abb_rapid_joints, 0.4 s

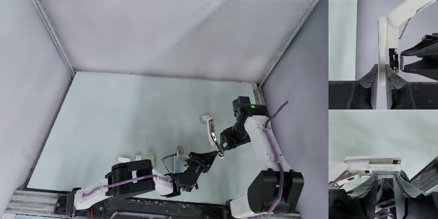R joints 2 90 79 -79 4 66, 259 -277 159, 1 -7 -100, -90 -43 2, 24. L joints -76 138 72 67 -47 -89, 241 -238 113, 88 -48 1, -1 1 100, 9. Camera -84 -28 938, 54 2 -84, 7 -100 2
T_ROB_R: MoveAbsJ [1.6,90.2,78.7,-78.6,3.7,66.0], vmax, fine, tool0;
T_ROB_R: g_MoveTo 23.8;
T_ROB_L: MoveAbsJ [-75.9,138.5,71.9,67.1,-47.0,-89.2], vmax, fine, tool0;
T_ROB_L: g_MoveTo 9.0;

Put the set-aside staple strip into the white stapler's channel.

T_ROB_R: MoveAbsJ [2.4,88.7,76.5,-77.9,3.8,66.8], vmax, fine, tool0;
T_ROB_R: g_MoveTo 0.0;
T_ROB_L: g_MoveTo 0.0;
